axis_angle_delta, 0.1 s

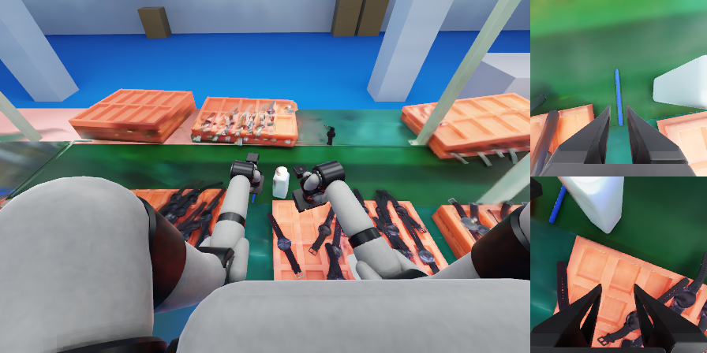R 513 -69 82, 34 12 -93, 34 -94 0, 49. L 617 114 60, 53 -11 -84, -20 -98 0, 25. Base. Camera 64 58 683, 70 1 -72, 0 -100 -2

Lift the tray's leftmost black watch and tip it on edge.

right position: 0.2 0.6 -0.5; rotation: -0.24 0.78 0.58 1.9; gripper: 3.7
left position: -1.5 0.1 1.1; rotation: -0.84 0.55 -0.06 3.4; gripper: 3.3
base: 0.0 0.0 0.0
